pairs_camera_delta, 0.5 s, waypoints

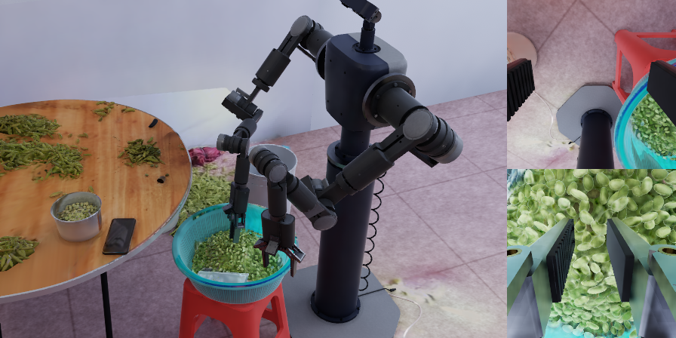R -67 238 1995, -12 93 34, -40 -36 84, 23. L 73 281 1585, 5 82 57, -88 -23 41, 75. Camera 1157, 0 -83 -56

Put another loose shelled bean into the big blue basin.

R: position x=-71 y=-144 z=-64 rotation rx=+3.8 ry=-9.9 rz=-4.9 grip=+2 | L: position x=+0 y=+0 z=+0 rotation rx=+0.0 ry=+0.1 rz=+0.0
